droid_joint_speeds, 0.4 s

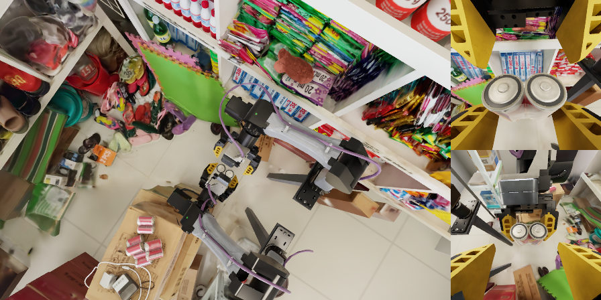R joints -2 102 81 -73 -55 -93, 317 -34 181, -2 82 -57, 100 1 -3, 93. L joints -1 107 66 -48 68 90, 320 3 127, -1 -93 -37, -100 1 -1, 66. Camera 320 -3 962, 5 -7 -100, -83 -55 0

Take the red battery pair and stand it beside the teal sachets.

[0.14, -0.10, -0.24, 0.42, 0.02, 0.23, 0.00, 0.00, 0.00, 0.00, 0.00, 0.00, 0.00, 0.33]
